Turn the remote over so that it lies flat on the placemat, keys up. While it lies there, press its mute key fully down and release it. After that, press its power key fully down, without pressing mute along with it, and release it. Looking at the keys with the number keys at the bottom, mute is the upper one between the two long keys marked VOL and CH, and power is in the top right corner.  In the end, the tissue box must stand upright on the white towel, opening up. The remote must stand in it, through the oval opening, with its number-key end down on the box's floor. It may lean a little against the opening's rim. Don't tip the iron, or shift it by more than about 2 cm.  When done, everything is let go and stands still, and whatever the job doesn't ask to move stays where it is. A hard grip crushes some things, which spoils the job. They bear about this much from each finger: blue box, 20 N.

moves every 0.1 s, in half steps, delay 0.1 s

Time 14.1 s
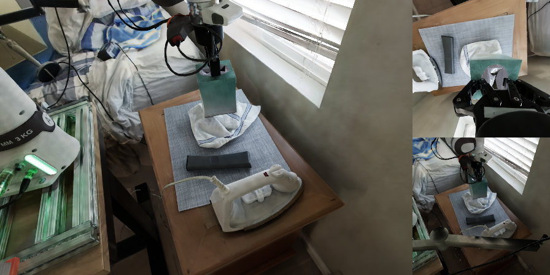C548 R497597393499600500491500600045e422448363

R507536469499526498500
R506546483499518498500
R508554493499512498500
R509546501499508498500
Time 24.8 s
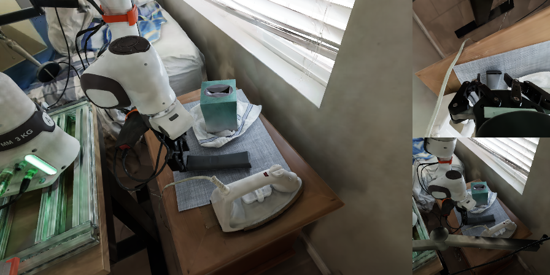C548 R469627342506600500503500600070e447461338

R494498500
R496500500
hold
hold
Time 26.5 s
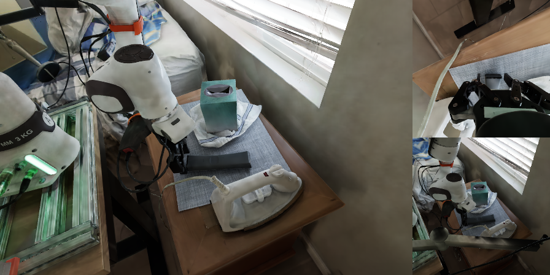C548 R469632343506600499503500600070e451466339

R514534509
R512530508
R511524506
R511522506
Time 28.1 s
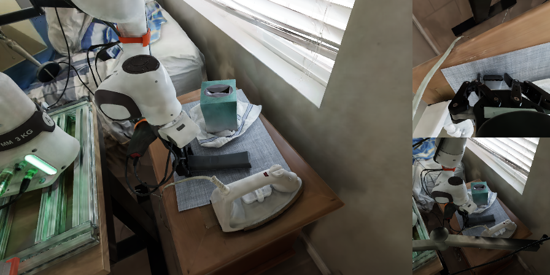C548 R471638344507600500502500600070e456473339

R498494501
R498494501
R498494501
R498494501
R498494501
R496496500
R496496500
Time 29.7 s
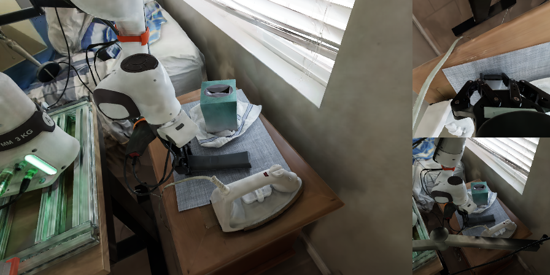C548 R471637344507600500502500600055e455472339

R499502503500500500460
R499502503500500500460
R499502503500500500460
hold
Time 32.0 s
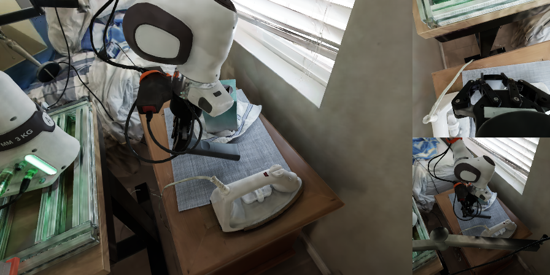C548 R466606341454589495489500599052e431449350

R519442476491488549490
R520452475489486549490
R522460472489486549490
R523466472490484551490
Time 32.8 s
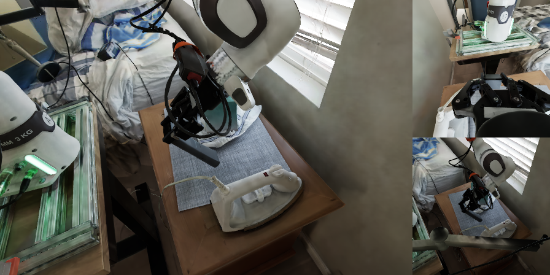C548 R465590336419555480478503598052e443460355

R524488478493492554490
R524492478493494554490
R524500478493496550490
R524506480496498546490
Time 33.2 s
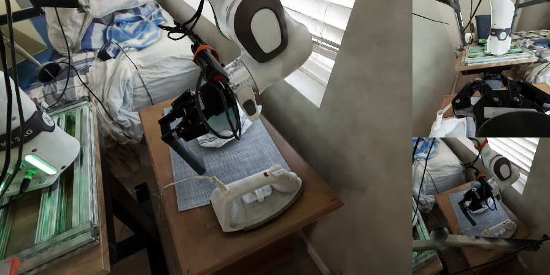C548 R464587334409532474474504596052e452473359

R524514484499500537490
R523520487501500530490
R522524490503500520490
R519524493506500515490
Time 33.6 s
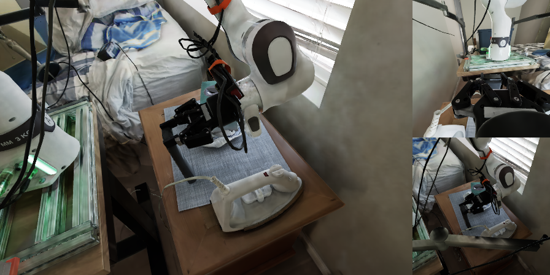C548 R465589332405515472473504596052e458485361

R518520495506502510490
R516516498507502508490
R516522496508502505490
R514528497508502503490
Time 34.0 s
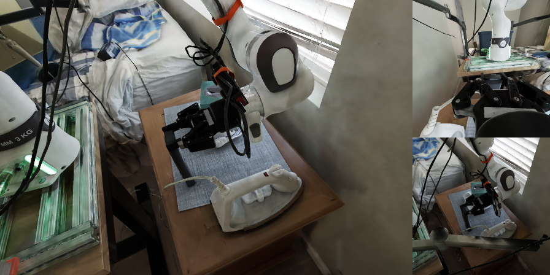C548 R466590332405511472472504596052e460491361

R513532495510502503490
R511532496509502501490
R511532496509502501490
R511532496509502501490
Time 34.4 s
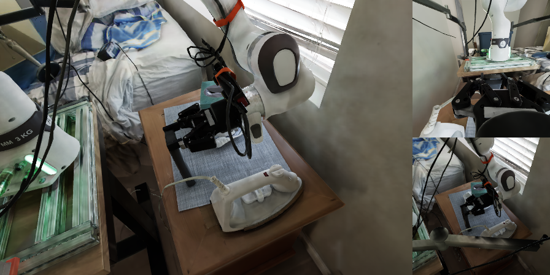C548 R466590332404510472472504596052e461491361

R511532496509502501490
R511532496509502501490
R511532496509502501490
R509532496509502501490
R509532496509502501490
R530532501513502489490
R552530508516500475490
R572532513520500462490
R581532516524500450490
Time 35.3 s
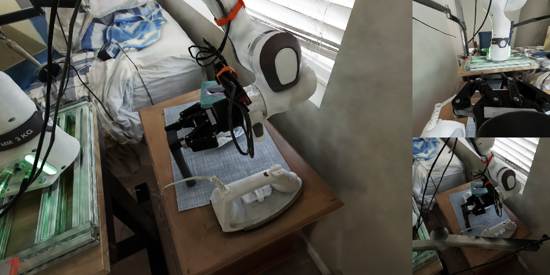C548 R468591332405512472472504596052e460491361

R582534518525502443490
R572534519526504441490
R563532519525506441490
R555528520525506441490
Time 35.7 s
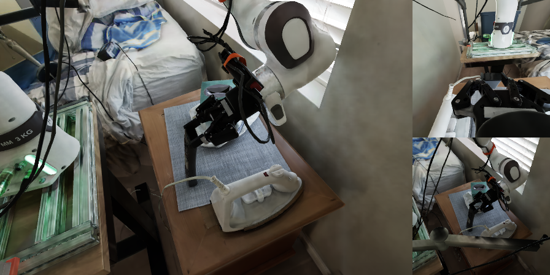C548 R480593334412537471470503595053e458483359

R560532522523506442490
R568534525523506442490
R575540529521506443490
R582544530520506445490
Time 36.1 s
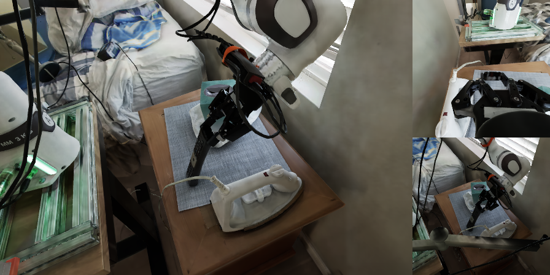C548 R490597337425562476471502596053e453474357

R563536525516506459490
R561542524514504465490
R566550526514504465490
R562548523513504467490
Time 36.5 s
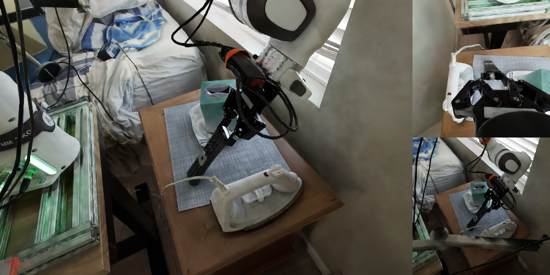C548 R500603340440577480471502596052e451471357

R562558523513504472490
R564568522513504473490
R559570520512504476490
R556584517511502479490
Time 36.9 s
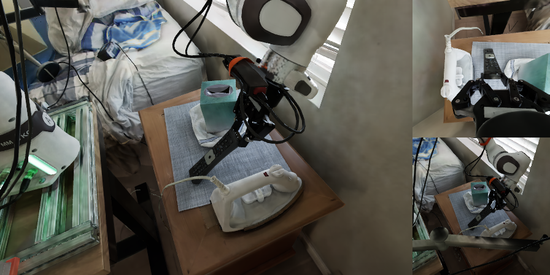C548 R508610343451585483472502596052e452472357

R555594515512502480490
R550590513511502483490
R546590508511502483490
R541582506511502483490
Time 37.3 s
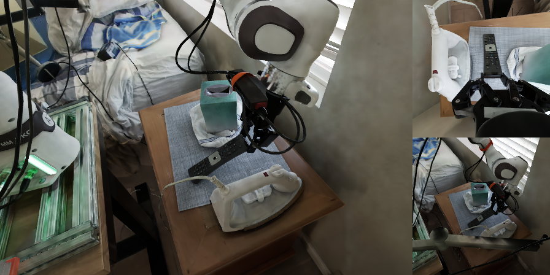C548 R514620345459590486472503596052e455476357

R536572503511502483490
R531556503510500488490
R526546501510500488490
R524540501511500489490
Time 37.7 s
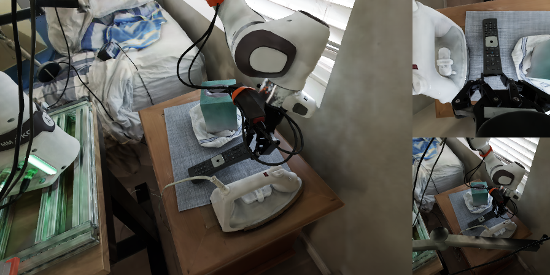C548 R517629346465593487473503596052e457481358

R522536500511500489490
R520534501511498489490
R520532501511498489490
R517532500511498489490
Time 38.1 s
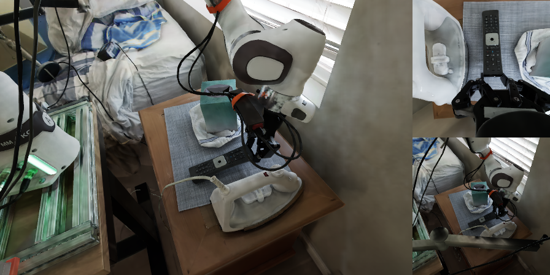C548 R518633346468594489474503597052e458483358

R517530500511498489490
R515524499509498490490
R512518498508498493490
R512512498509498495490
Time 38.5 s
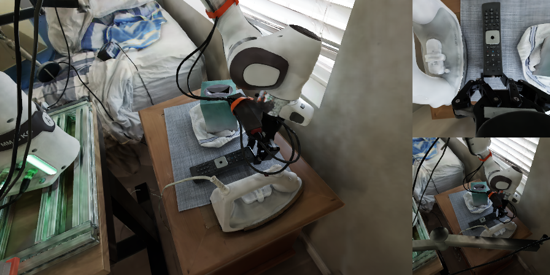C548 R519635346471595490474503597052e459484357

R512510498507498495490
R512510498507498495490
R512510498507498495490
R509510496507498497490
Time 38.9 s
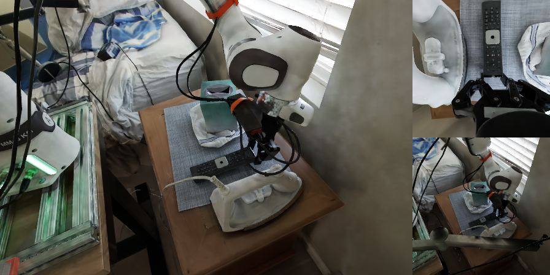C548 R519636346472596490474502597052e459484357

R505508496
R503504497
hold
hold
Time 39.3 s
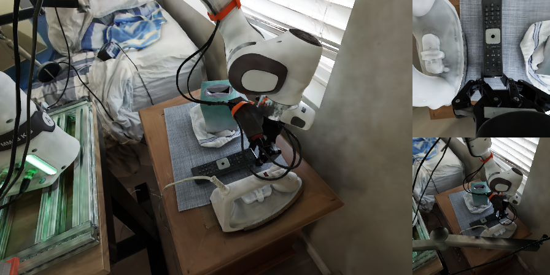C548 R520637346473596493474500596052e459484356

hold
hold
hold
hold
R501500502498500501518
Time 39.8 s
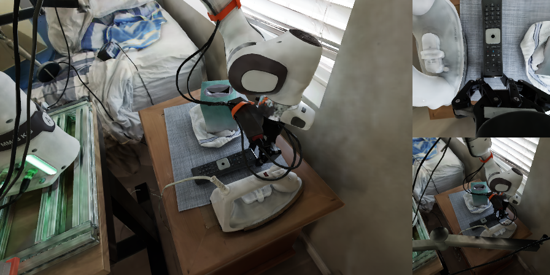C548 R520637346473596493473499596052e459484356

R501500502498500501518
R501500502498500501518
R500500500498500501513
R502500499
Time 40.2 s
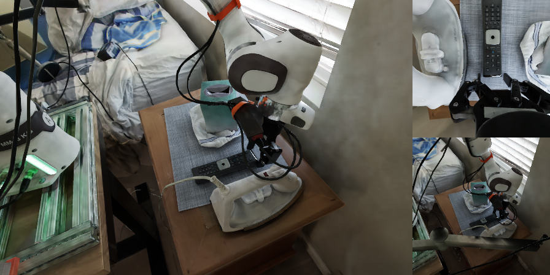C548 R520637346473596493473499596069e459484356

hold
hold
hold
R499500496
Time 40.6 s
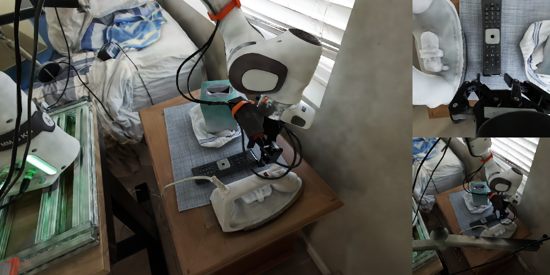C548 R520637346473596493473499596070e459485356

R499498496
R499498496
R499498496
R497498499
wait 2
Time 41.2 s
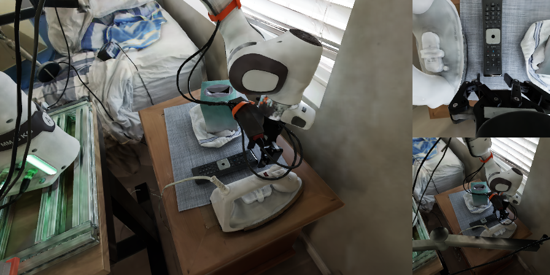C548 R520637346473596493473500596070e460485356

hold
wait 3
R497462499501500497500
R497424499
R486420497503498490460
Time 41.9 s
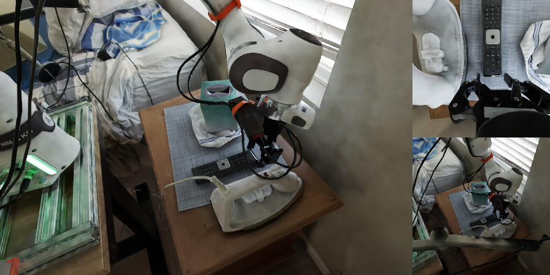C548 R521636346473596492473500596070e459484356

R470426499506498483460
R452446497507498478460
R442462494510496475460
R441474497510494475460
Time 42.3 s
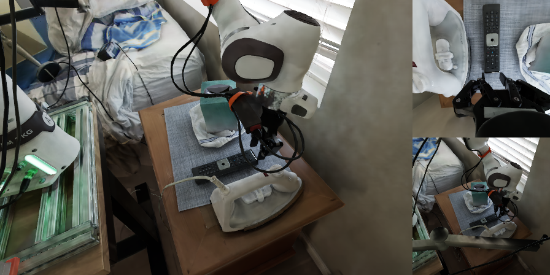C548 R521628345480598493474502597042e455477356

R444478500512494476463
R455478505512494480473
R467484504511496485484
R478490504508496488494
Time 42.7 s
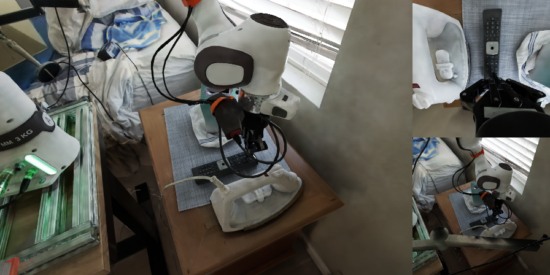C548 R515628344489599494473502596003e453471355

R484496504507496491500
R487500505508496493500
R489500504508496493500
R493498503506496493500
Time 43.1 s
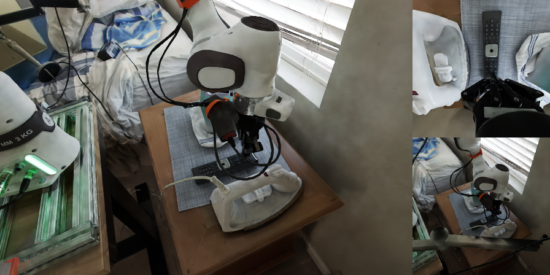C548 R513629344491599495473502596000e452471354

R494496500506496493500
R494494502506496493500
R494494502506496493500
R494494502506496493500
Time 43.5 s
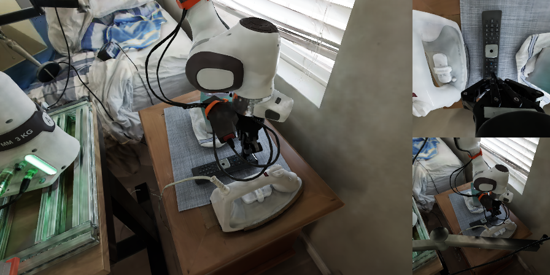C548 R513629344492600496473502596000e452471353

R494494500505498496500
R494492500
R496490501
R499490503
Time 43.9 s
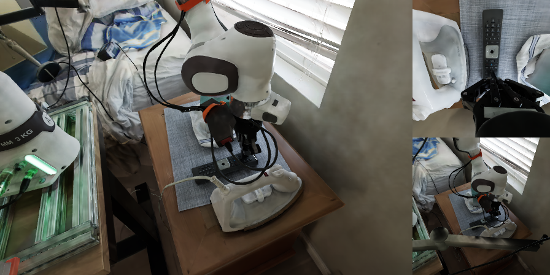C548 R513630344494600498472500596000e452470352

R500492504
R499496503
hold
hold
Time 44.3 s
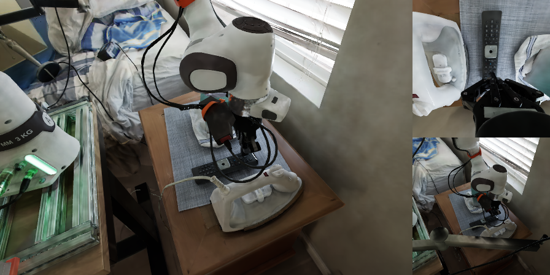C548 R513628344494600499472500596000e452469351

R500504500
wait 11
R503508501498498501500
R503510501
R503516501
R506520498
R503528497
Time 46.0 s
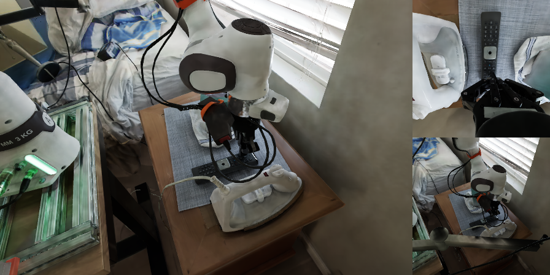C548 R512629345493600498471500596000e452470352

R502532495
R500534496
R500534496
R498540494
R498546494
R495550493
R493556492
R491560493
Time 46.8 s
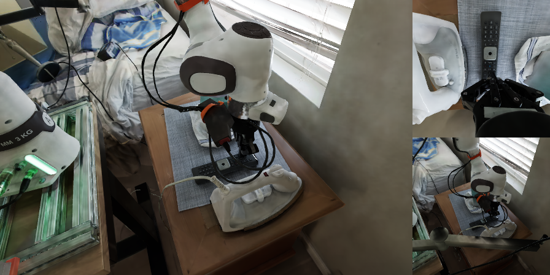C548 R511630345493600498471500596000e452470352

R491560493
R491560493
R491560493
R491560493
R491560493
R491560493
R491560493
R491560493
R496528495
R501496497500496500500
R513492495497496508500
R522488491494496513500
R532486488493496516500
R535488484493496516500
R532494483492498514500
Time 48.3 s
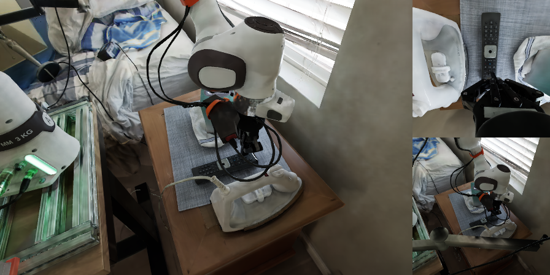C548 R513628345488599498470498596000e452471353

R523500482493500509500
R519508482490500508500
R517512483491500510500
R520514484491500510500
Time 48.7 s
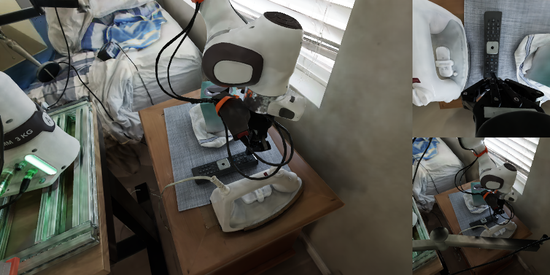C548 R516628344483598497470497595000e454472353

R521514483491500510500
R518510485491500505500
R513508484493500503500
R508504486493500503500
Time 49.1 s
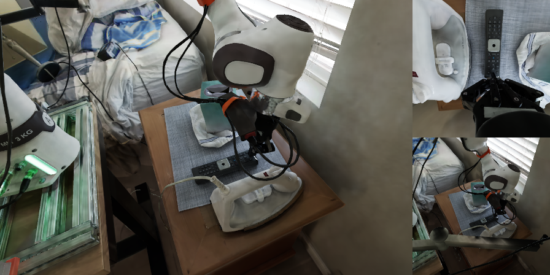C548 R518629344479598496470497595000e455475354

R505502485493500503500
R506500487493500503500
R506498487494500500500
R505500490
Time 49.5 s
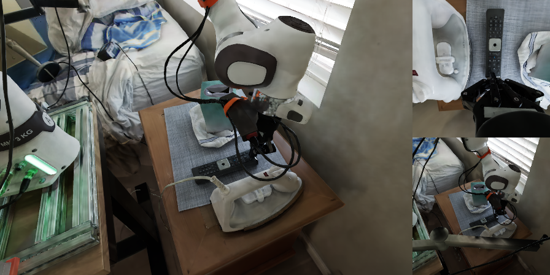C548 R518629343479598495470498595000e456476354

R502500493
R500500496
hold
hold
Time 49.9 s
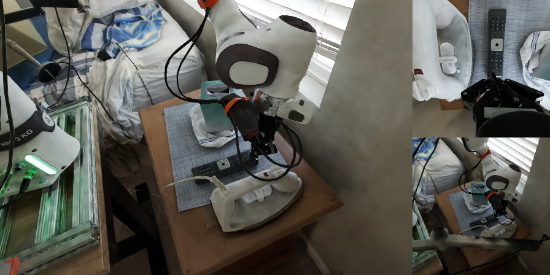C548 R519629342479597493470500595000e456476354

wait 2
R499504498500502500500
R499508496500506500500
R499514496
R499520498
R497528499
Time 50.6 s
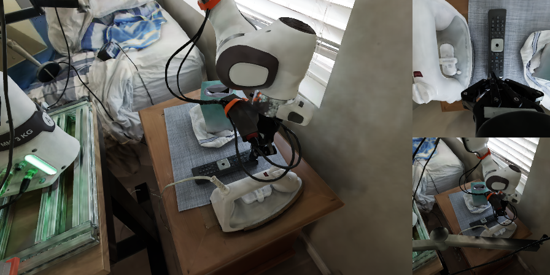C548 R518630341478597493472501596000e456477354

R496534500
R493540498
R493540498
R490546497
R489552498
R486556497
R483562496
R481568496
R481570496
R481570496
R481568496
R481568496
R481568496
R481568496
R481568496
R481568496
R481568496
R490532497
R498496501
R494484502501502504540
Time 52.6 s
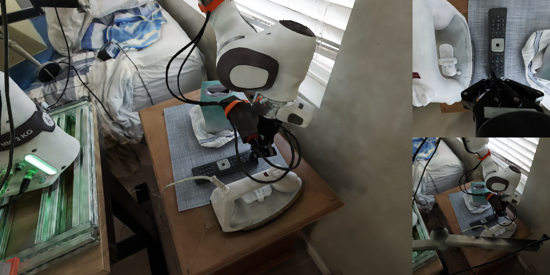C548 R518631341478597493472501596000e456478354

R491470504499502509540
R486468508498500516540
R485470512496500519540
R484474515495500521540
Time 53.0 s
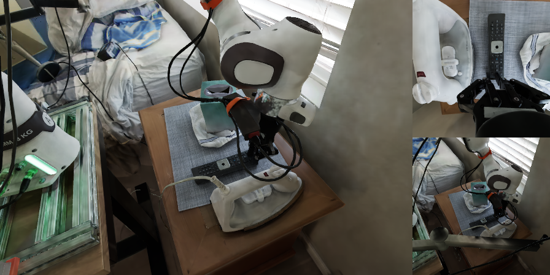C548 R517629341473596492472501596027e456477355

R483478513495500521538
R487490509495500519529
R488500507496500517519
R491522504497500514509
